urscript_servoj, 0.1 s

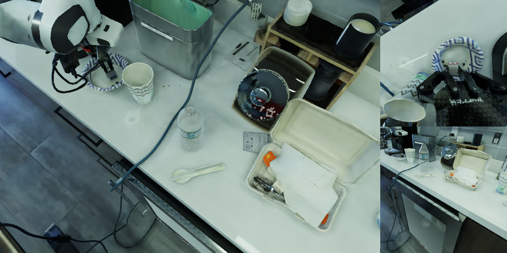R joints 15 28 4 -102 -6 134 43, 639 202 39, 6 -2 -100, 36 93 0, 30. Camera 390 -359 752, 34 31 -89, 66 -75 -1
servoj([0.2594, 0.4926, 0.0616, -1.7861, -0.1073, 2.3470, 0.7453])
rq_move(167)

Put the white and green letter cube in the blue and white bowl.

servoj([0.2632, 0.5116, 0.0588, -1.7644, -0.1119, 2.3446, 0.7525])
rq_move(255)
